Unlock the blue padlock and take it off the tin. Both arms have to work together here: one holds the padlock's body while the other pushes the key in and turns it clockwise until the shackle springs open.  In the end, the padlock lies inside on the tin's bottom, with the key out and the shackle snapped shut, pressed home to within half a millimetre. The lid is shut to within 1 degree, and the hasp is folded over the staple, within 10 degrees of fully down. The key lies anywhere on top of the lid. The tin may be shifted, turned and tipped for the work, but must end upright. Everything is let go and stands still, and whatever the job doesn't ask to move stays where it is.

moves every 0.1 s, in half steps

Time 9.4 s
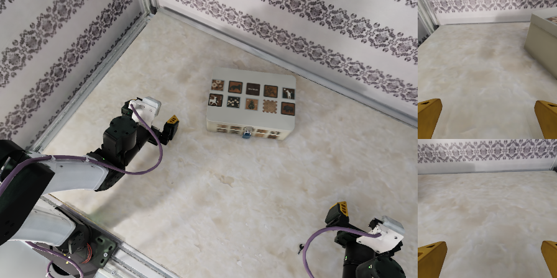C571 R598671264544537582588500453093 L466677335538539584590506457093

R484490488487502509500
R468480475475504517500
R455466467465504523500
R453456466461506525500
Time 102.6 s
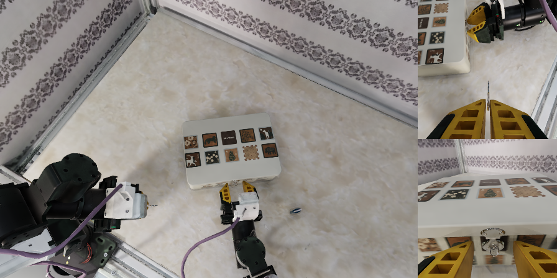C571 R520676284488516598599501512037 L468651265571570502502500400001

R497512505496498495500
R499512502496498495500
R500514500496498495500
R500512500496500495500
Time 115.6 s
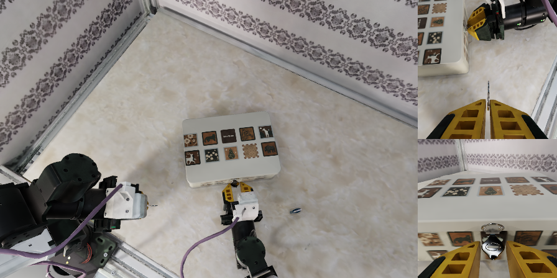C571 R520676284488518598599499512023 L468651265571570502502500400001

hold
hold
R499502497484500499500
R496502495469500497500
R497500493455500496500
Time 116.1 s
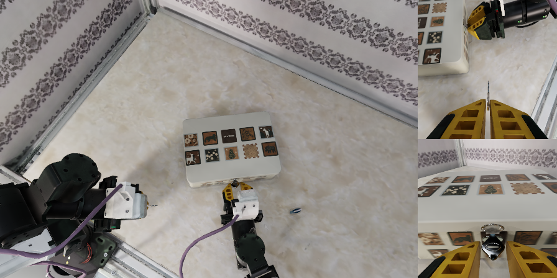C571 R520675284489525596599499511023 L468651265571570502502500400001

R497504493449500494500
R496514491445498494500
R498526485443498493500
R500514481448498493500
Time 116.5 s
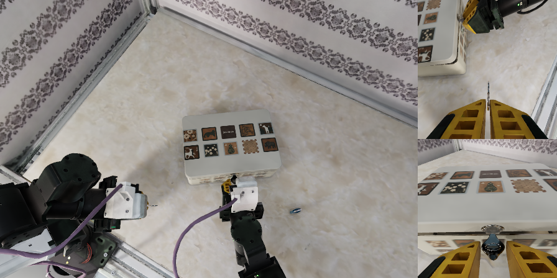C571 R519670285491543590599499510023 L468651265571570502502500400001

R503496480457498494500
R503468488467498496500
R503442495476498497500
R500426507482498498500
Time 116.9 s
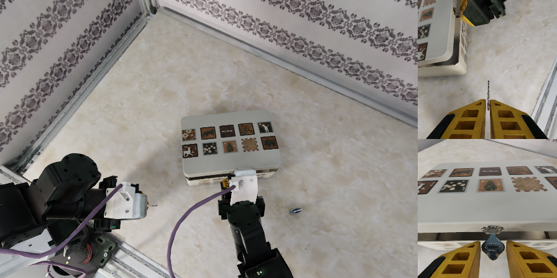C571 R519664285491554583599499511023 L468651265571570502502500400001

R500420514484498499500
R499422525486496500500
R500426531487496499500
R499432539487496499500
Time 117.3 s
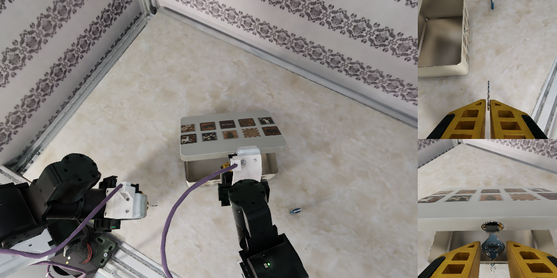C571 R518647291491556582599499511023 L468651265571570502502500400001

R496444547485498498500
R495462558482498498500
R492474561480496497500
R494482562482496498500
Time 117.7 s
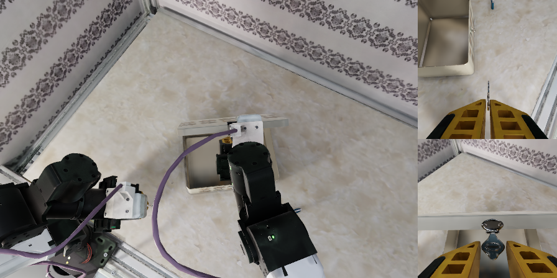C571 R517636302492559580599500510023 L468651265571570502502500400001

R495488558485496498500
R495494549487496499500
R497502531491496499500
R496504528493496500500
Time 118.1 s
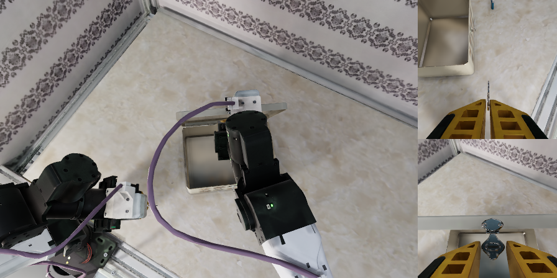C571 R516633309492563578599500510023 L468651265571570502502500400001

R496504528494496499500
R496502537
R497502536
R498502529
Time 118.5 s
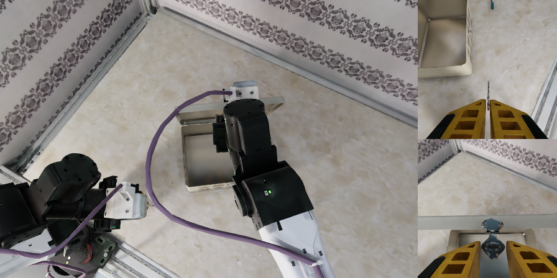C571 R515632312492564576599500511023 L468651265571570502502500400001

R499502528
R499500528
R500498531499498502500
R499498528
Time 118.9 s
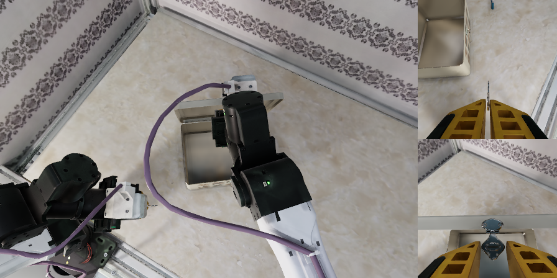C571 R515632314492565575599499511023 L468651265571570502502500400001

R500500523
R501500517
R500500514
R500500514
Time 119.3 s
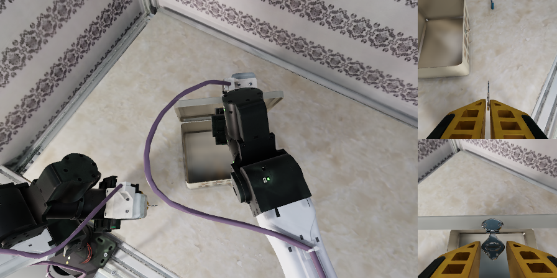C571 R515632315492566575599499511023 L468651265571570502502500400001

R500500514
R500500514
R500500512
R499500506
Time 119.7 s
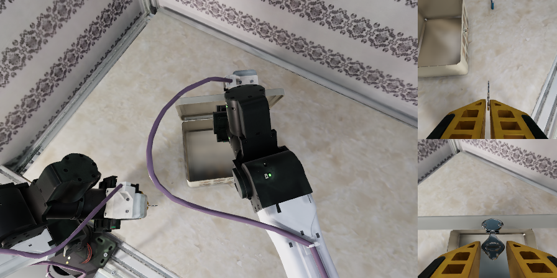C571 R516632317492565575599500511023 L468651265571570502502500400001

R498500503
R496500502
R496500502
R498500503
R496500502
R496502502
R496502502
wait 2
